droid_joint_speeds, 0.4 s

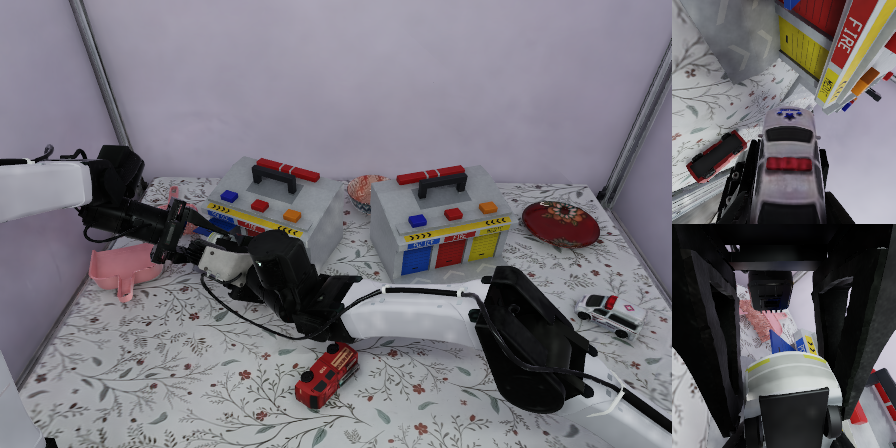R joints 63 156 130 13 24 -44, 382 224 136, 76 62 -19, 51 -41 75, 38. L joints -1 105 75 -44 57 -55, 372 251 159, 14 -85 -52, 63 -33 71, 40. Camera -173 39 657, 77 2 -64, 2 -100 -1

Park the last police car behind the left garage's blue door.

[0.00, 0.01, 0.01, -0.03, 0.00, 0.00, 0.29, 0.00, 0.00, 0.00, 0.00, 0.00, 0.00, 1.00]
